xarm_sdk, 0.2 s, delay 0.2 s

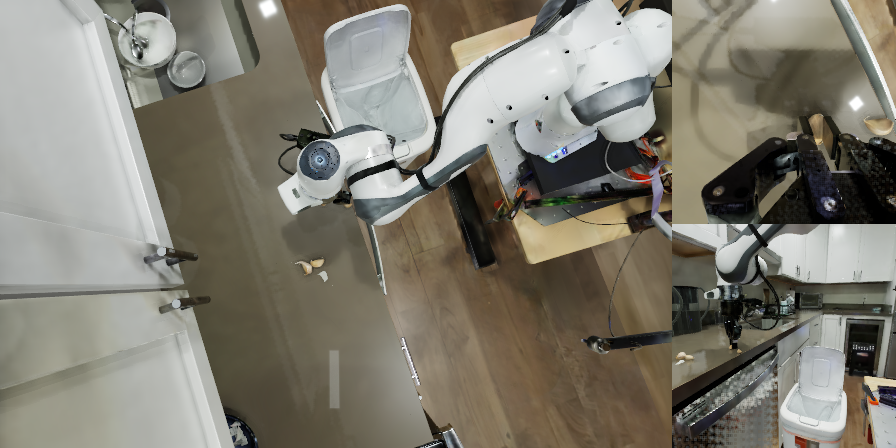R 634 21 17, 0 0 -100, -84 54 0, 17. Camera 668 222 1149, -4 -11 -99, -95 30 0
arm.set_servo_cartesian([633.8, 21.5, 16.9, -179.8, 0.2, -122.5])
arm.set_gripper_position(168)

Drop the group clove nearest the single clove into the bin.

arm.set_servo_cartesian([620.5, 10.8, 71.2, -180.0, 0.1, -125.3])
arm.set_gripper_position(4)
